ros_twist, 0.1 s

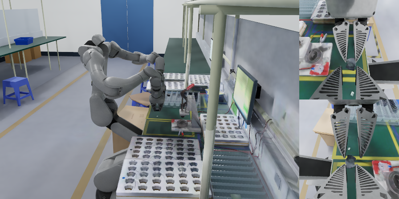R 409 -27 105, -1 53 -85, 100 2 0, 25. L 414 19 117, 2 -53 -85, -100 -1 -1, 40. Camera 539 -1765 818, -10 93 -34, 99 11 0

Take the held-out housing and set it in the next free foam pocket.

right_twist: {linear: {x: -0.006, y: -0.150, z: 0.011}, angular: {x: -0.02, y: 0.00, z: -0.43}}
right_gripper: {position: 0.021}
left_twist: {linear: {x: 0.020, y: 0.145, z: 0.017}, angular: {x: -0.01, y: -0.02, z: 0.45}}
left_gripper: {position: 0.040}
